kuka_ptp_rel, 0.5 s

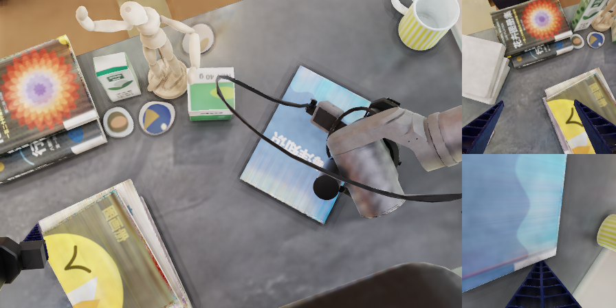R joints -67 -54 100 -111 -34 82 -40, 334 -301 13, 35 -38 -86, 61 -60 52, 0. L joints -2 39 25 -138 53 101 87, 336 328 204, 52 -13 -84, -26 -97 -1, 103. Camera 187 34 1017, 17 -6 -98, -33 -94 0

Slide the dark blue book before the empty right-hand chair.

R: PTP_REL {A1 1.45, A2 -0.15, A3 -2.76, A4 1.01, A5 1.00, A6 -0.67, A7 -3.63}
